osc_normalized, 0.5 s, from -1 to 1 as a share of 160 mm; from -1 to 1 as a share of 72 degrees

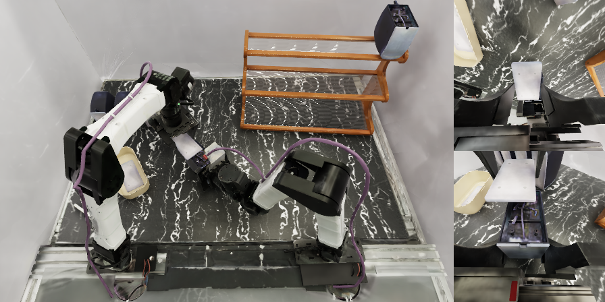R 277 57 55, 74 62 -26, 64 -77 0, 61. L 333 123 142, 16 10 -98, 63 -77 2, 59. Camera -139 -20 849, 51 0 -86, -4 -100 -2

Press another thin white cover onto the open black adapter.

[0.000, -0.001, 0.000, 0.000, 0.000, 0.000, 0.14, -0.105, -0.175, -0.028, 0.004, 0.008, -0.012, 0.13]
